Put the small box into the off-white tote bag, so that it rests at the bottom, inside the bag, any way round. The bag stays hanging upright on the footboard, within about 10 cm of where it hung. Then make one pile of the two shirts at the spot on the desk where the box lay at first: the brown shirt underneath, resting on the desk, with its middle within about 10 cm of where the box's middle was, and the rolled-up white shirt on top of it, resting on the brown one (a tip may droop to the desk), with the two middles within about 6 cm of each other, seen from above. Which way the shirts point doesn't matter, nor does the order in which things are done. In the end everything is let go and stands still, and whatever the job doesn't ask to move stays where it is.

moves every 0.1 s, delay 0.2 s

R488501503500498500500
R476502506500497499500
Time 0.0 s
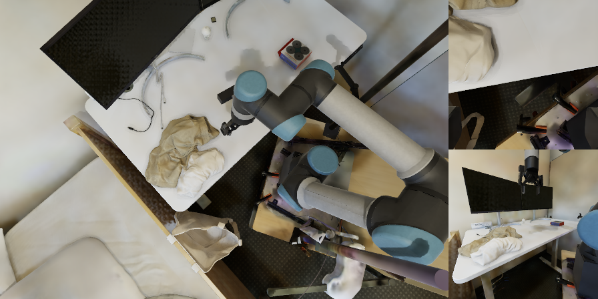C576 R515706322497600501585502553085

R460503510500494499500
R452504512500494498500
R447505515499493498500
R447505516499493498500
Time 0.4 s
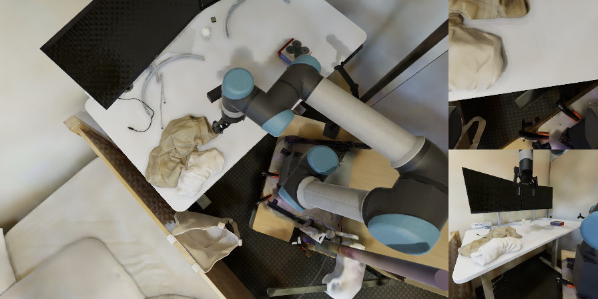C576 R503707325498600501581501558085

R466509534500497497500
R485512550502502495500
R513515565502508493500
R526515566502510493500
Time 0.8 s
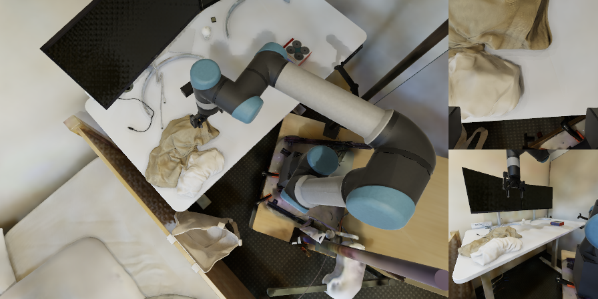C576 R490710339503600501580497560085

R536516568502512494500
R537517568503512494500
R537517569503512494500
R537517568502512493500
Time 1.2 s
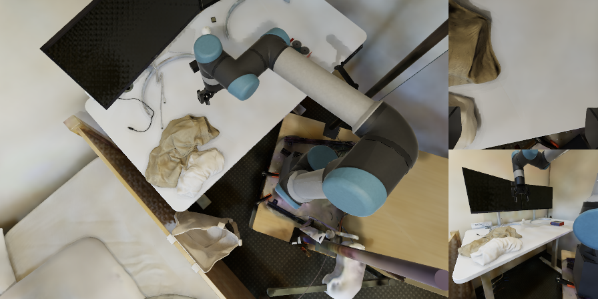C576 R500714361509599503586490549085

R536517567502512493500
R536516568502512493500
R536516568503512494500
R537516568502513494500
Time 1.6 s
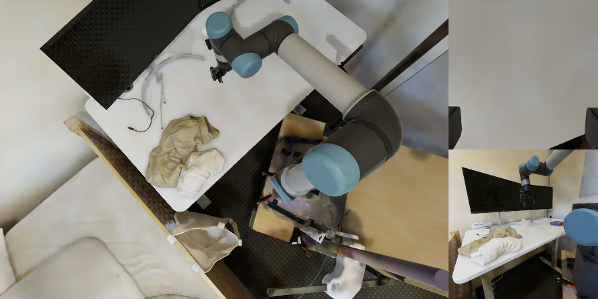C576 R513720385518598505592481536085

R538518567502514493500
R538520567501516492500
R539522564500518491489
R540524563499519490489
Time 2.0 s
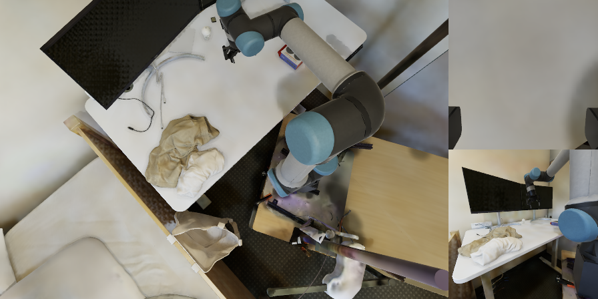C576 R526726410527596504594473519085

R541527561498522489479
R541529560498523488488
R543531558497526487475
R544532556496527487485
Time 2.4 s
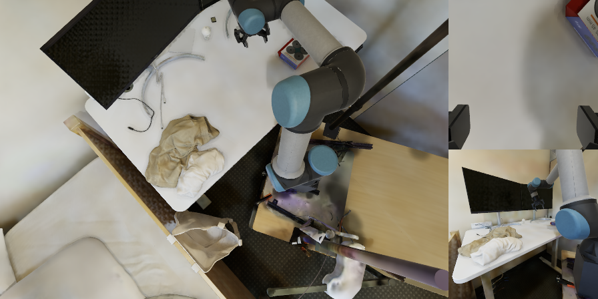C576 R543736435541591492591459491063

R544534555495529487472
R543535554495529487485
R543535554495529486471
R544536554495529486484
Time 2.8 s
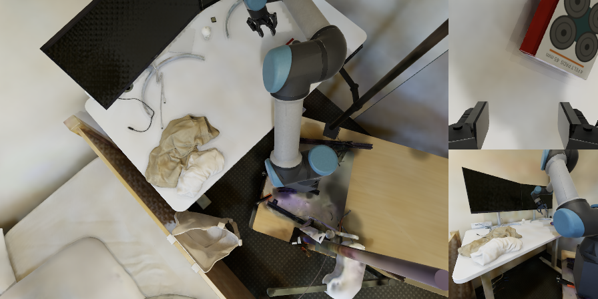C576 R556746453548584474577446467036

R538539540496524489479
R533543526496518492492
R521538506498509496494
R514532498499503498500
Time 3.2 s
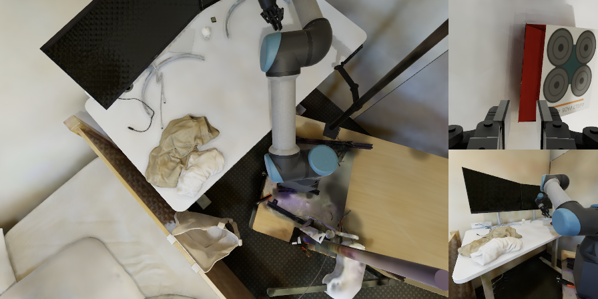C576 R571761469548575454554433449014

R506518494
R503507498
hold
hold
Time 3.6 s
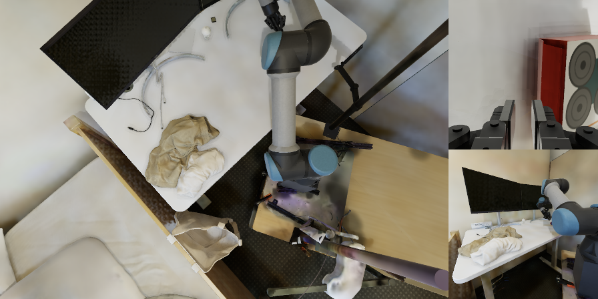C576 R573767468548574453553433448013

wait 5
R506506490
R511511480500501500500
R514515475
R514514478
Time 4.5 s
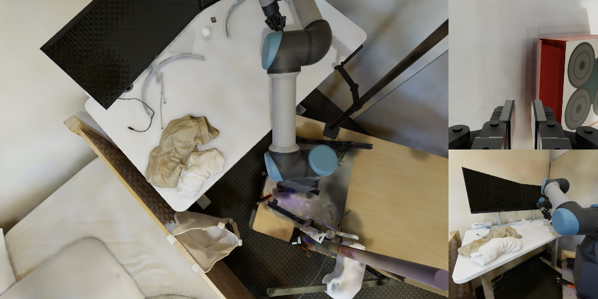C576 R575769465548574452553432449013

R512514484
R511513488
R506506495
R503501498
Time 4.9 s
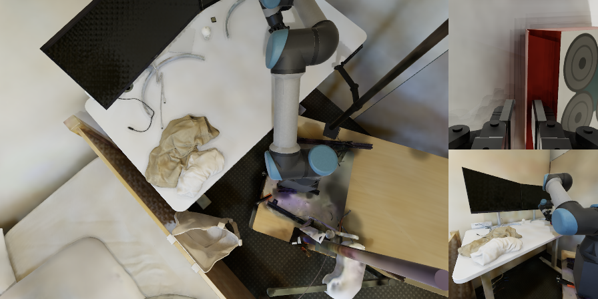C576 R580775458548574452552432448013

R500497501
R500497501
R500497501
R500498501
hold
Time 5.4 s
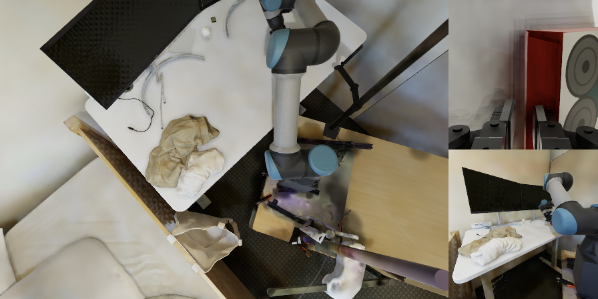C576 R580775458548574452552432448013

R500500500
R501501499
R501502499
R501502499
R501502499
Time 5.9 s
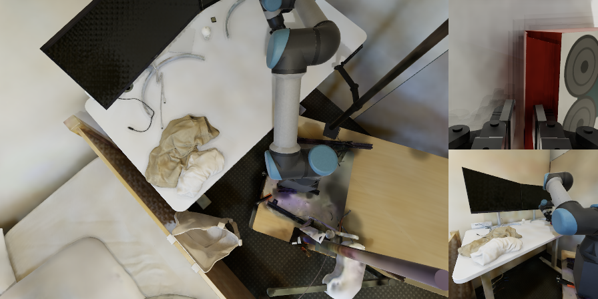C576 R581776458548574452552433448013

R501502498
R501503498
R501503498
R502503498
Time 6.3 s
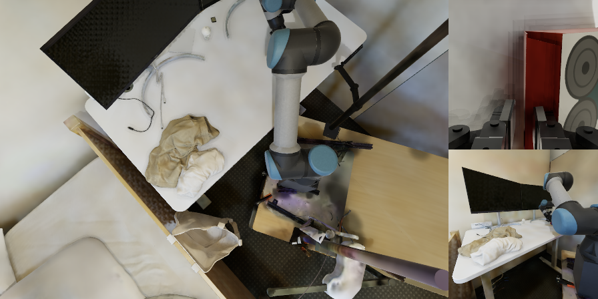C576 R581776457548574453552433448013

R502502498
R501501499
hold
hold
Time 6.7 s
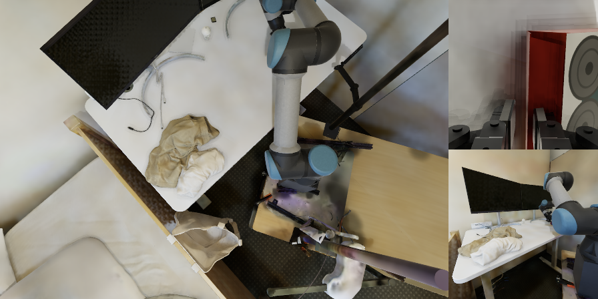C576 R581777457548574453552433448013

hold
R500501499500500501487
R500501499500500501487
R500501500500500500487
hold
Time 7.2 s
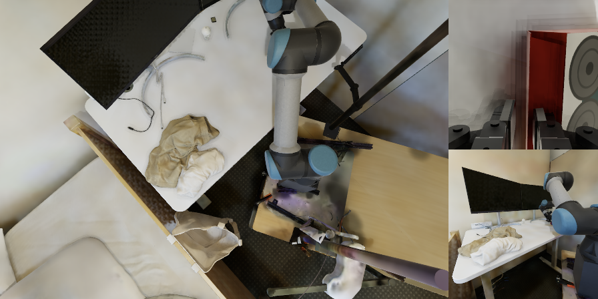C576 R582777457547574453553433448003

hold
hold
hold
hold
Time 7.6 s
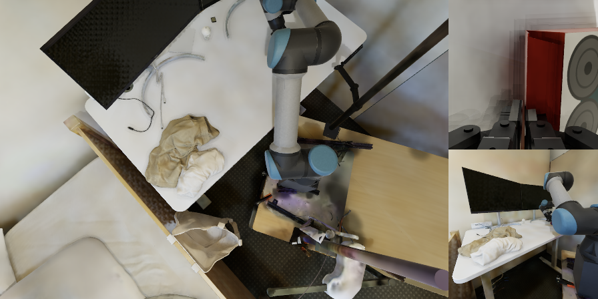C576 R582777457547574453553433448003

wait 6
R500491499502500502497
R501481498503500504497
R502470498506500506497
R503466498507500507497
R505459496512500511497
R506454494515500515497
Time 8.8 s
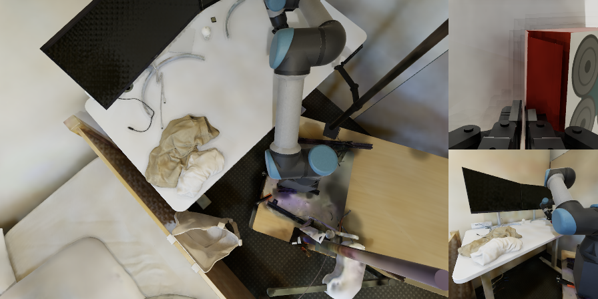C576 R582769456543580457557439444003

R504447491520499520497
R501444489521498522497
R486442482519495520497
R473442476515492517497
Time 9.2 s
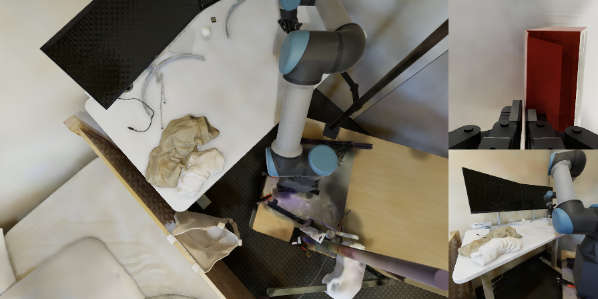C576 R583752453523594477568467434003

R459445470511488513497
R456448468509486511497
R451456462507483509497
R450463457506482507497
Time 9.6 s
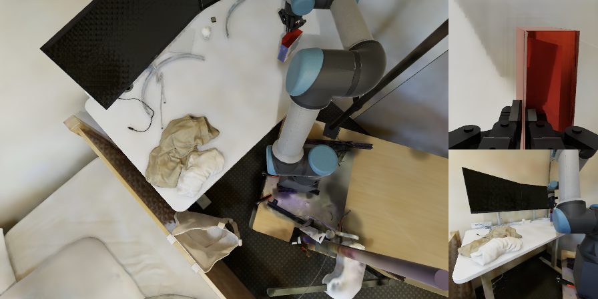C576 R571732444507600494580491441003

R448475450503480505497
R449482447502479502497
R449489444501477501497
R449490443501477500497
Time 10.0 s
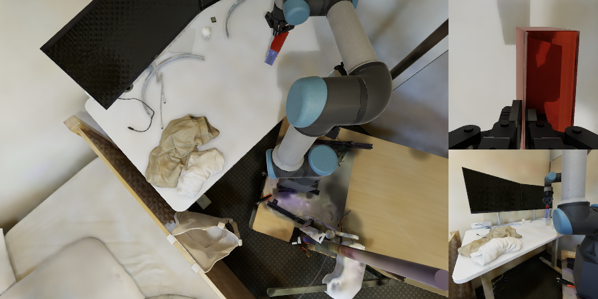C576 R552722427500600499592500461003

R449491444500477500497
R450492444500477500497
R451493442500477500497
R452493440501478500497
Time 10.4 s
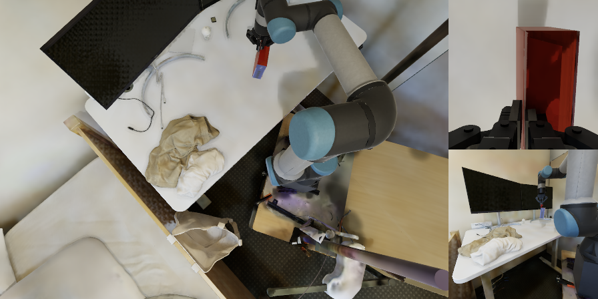C576 R534719407500600499599500489003

R454493439501479500497
R456494438501479500497
R459495436500479499497
R461495435500479499497
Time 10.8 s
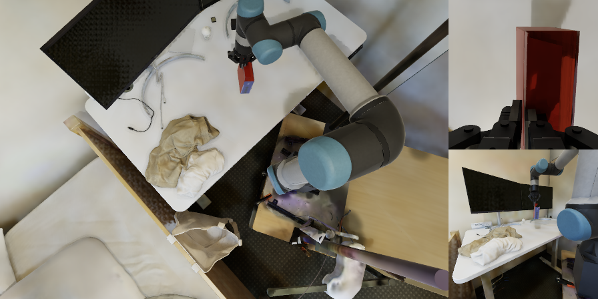C576 R515717382500600500598500520003

R464496434500480499497
R465497433501481499497
R468498431501482499497
R470498430501482499497
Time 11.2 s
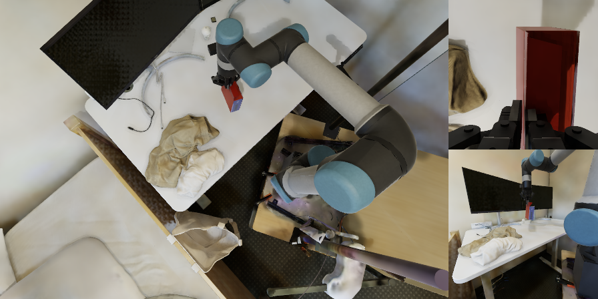C576 R503716362501600500591499541003

R473498429501483499497
R474499429501484499497
R475499429501484498497
R475500429501484498497
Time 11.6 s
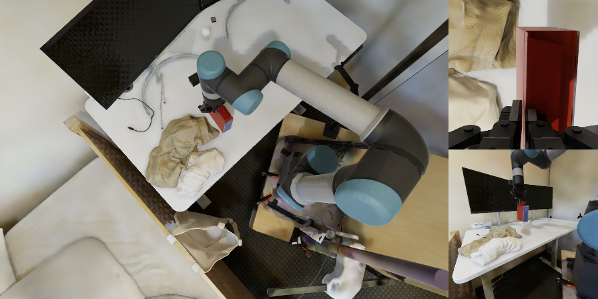C576 R491715333502600502579497562003

R476500429502484498497
R477500428502484499497
R480501428501484499497
R482503427501484498497
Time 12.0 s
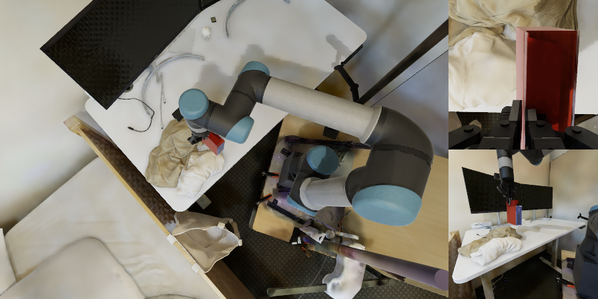C576 R482716307503600504564494576003

R487506427502485498497
R489507426502486497497
R495509426502486497497
R498511426502487496497
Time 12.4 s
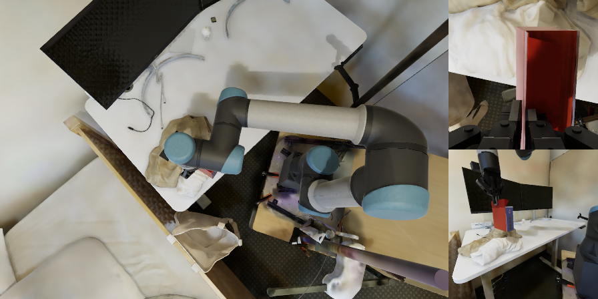C576 R478718284505600507551492586003

R504514427503487497497
R507515427503488496497
R511516428502489496497
R512516428502489495497
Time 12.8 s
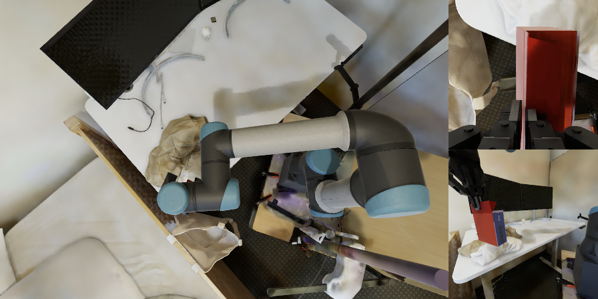C576 R478723257508599511535487593003

R513517428503489496497
R513517427503489496497
R513517432503490496497
R512515437502491496497
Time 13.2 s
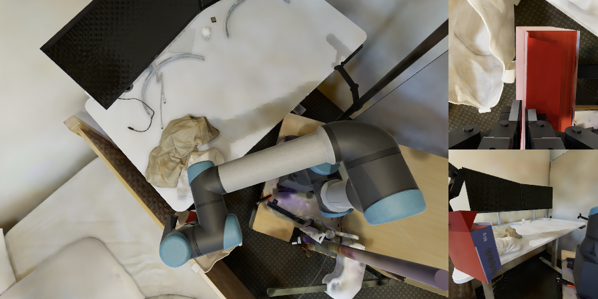C576 R483729231512598515521483596003

R509512453502493497497
R506508465501495498497
R503504484501497499497
R501501493
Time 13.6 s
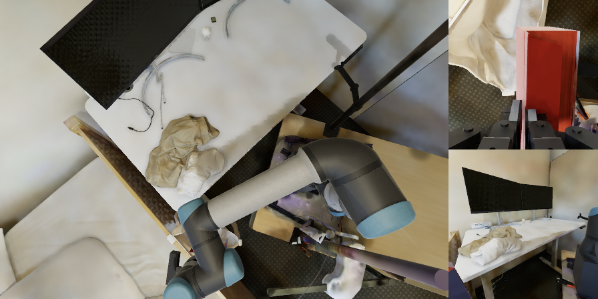C576 R487734212515597519511480597003

hold
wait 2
R500510501
R500522502499500502497
R500539504
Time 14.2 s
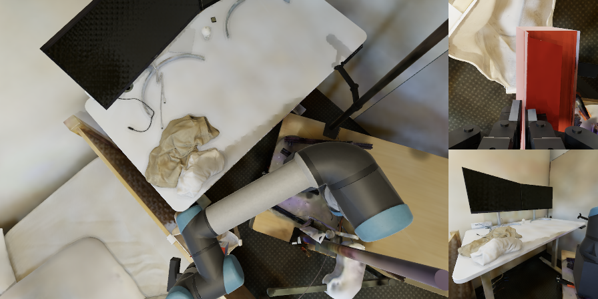C576 R487736210514597519510479597003

R499547506499501503497
R498551507499501503497
R498551507499502504497
R498549507498501505497
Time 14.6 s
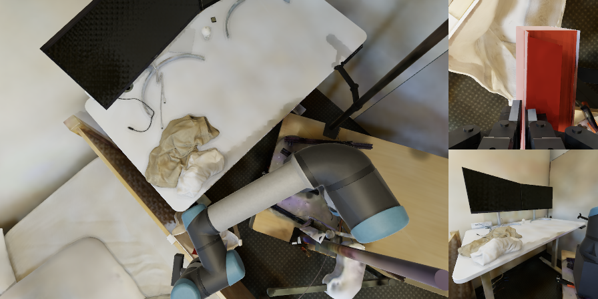C576 R487750212511598518511481598003

R498548507498502505497
R498546508498502505497
R497546508499502505497
R497544509499502505497
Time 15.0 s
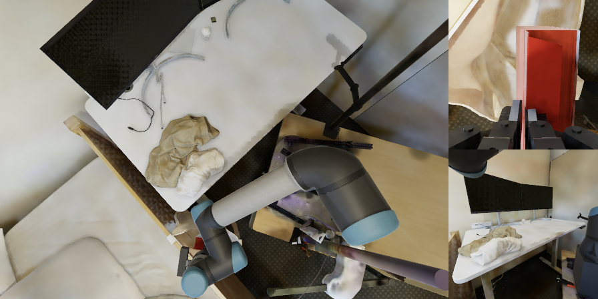C576 R486767214506599515514484598003

R497542509499502506497
R498540509499502506497
R498539508499502506497
R498537508499502505497
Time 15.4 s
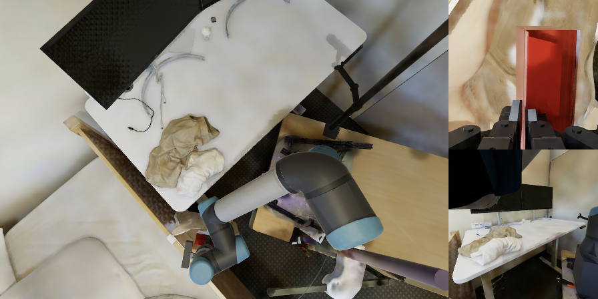C576 R485783216499599513517487598003

R498535509499502506497
R499533509500502506497
R499532508500502506497
R499530507500502505497
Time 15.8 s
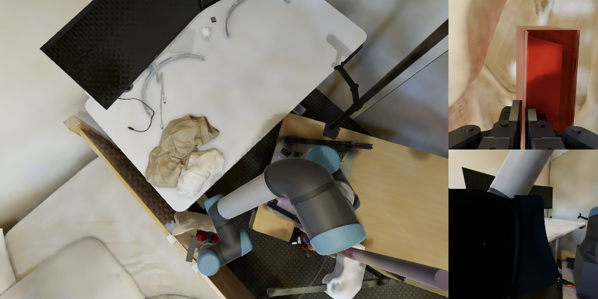C576 R484795219491599512520490597003

R499529506499501505497
R499526506499501505497
R500525506499501505497
R500524506500501505497
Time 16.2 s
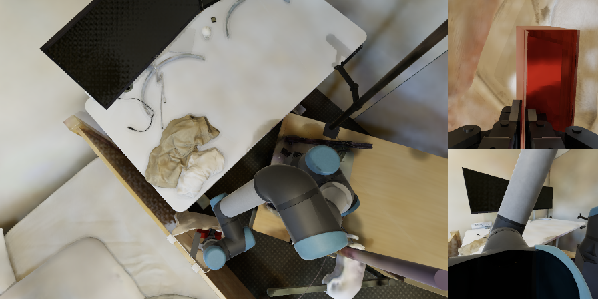C576 R484806221485598512522492597003

R500523505500501505497
R500522504500501504497
R500522504500501504497
R500522504500501504497
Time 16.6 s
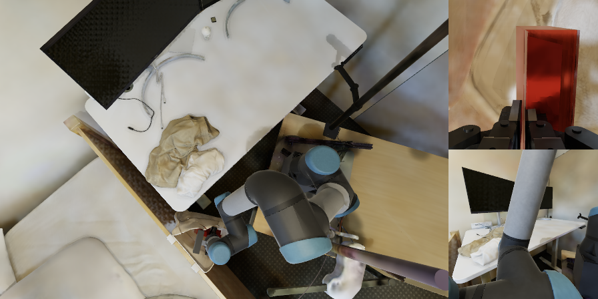C576 R483815223479597511524494597003

R500522504499501505497
R501520503499500504497
R501519503500500504497
R501511502
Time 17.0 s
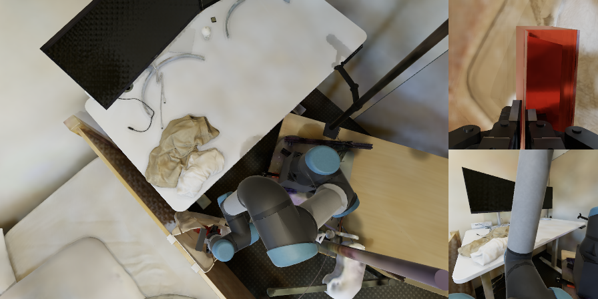C576 R483822223474596510525496597003

R501505502
hold
hold
hold
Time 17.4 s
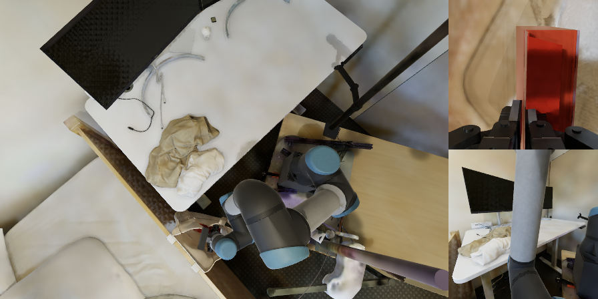C576 R483824224472595511525496597003

hold
hold
hold
hold
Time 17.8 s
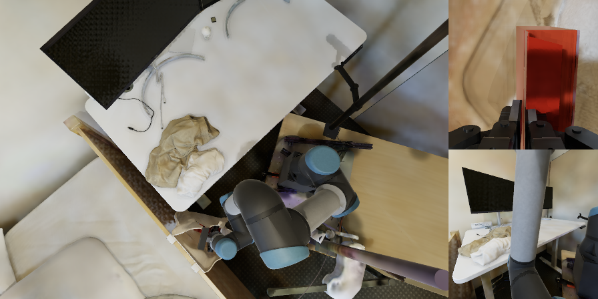C576 R484825224472595511525496597003

hold
R499500500499500500514
R499500500499500500512
R500500500500500500512
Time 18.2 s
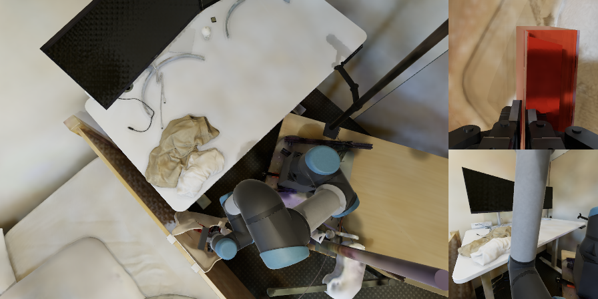C576 R483824224472595511525497597008

hold
hold
hold
hold
